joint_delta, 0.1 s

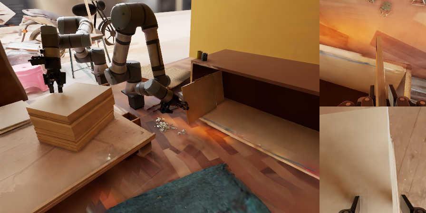R joints -27 -136 -51 -61 87 34, 535 419 218, 22 31 -93, 49 -86 -16, 61. L joints 4 -119 -137 2 136 90, -91 750 16, -73 14 -66, 6 -96 -27, 24. Camera 666 1462 614, -53 -69 -49, -78 63 -3

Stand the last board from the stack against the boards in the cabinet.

R500500500500500500499 L496407528560515495501
